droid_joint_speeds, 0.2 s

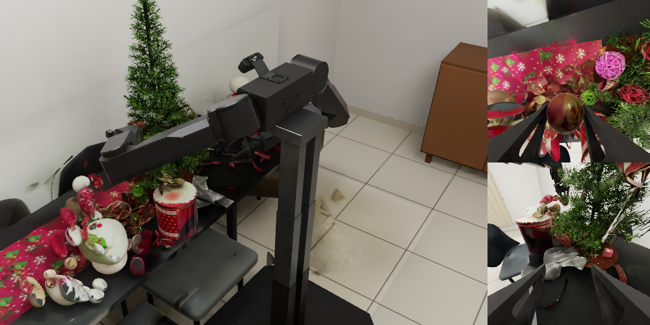R joints -1 45 41 -92 -24 27 -19, 418 -133 920, 46 88 -16, 89 -46 -1, 72. L joints 63 -49 -85 95 72 38 -58, 610 290 1000, 35 6 -93, -17 -98 -13, 53. Torso joints 0. Base. Camera -713 1194 2069, 52 -64 -56, -78 -62 0

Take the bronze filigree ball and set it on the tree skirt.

[0.17, 0.01, 0.00, -0.29, 0.10, -0.06, -0.12, 0.22, 0.04, -0.43, 0.14, 0.72, 0.33, 0.06, -0.16, 0.52, 0.000, 0.000, 0.000, -0.01]
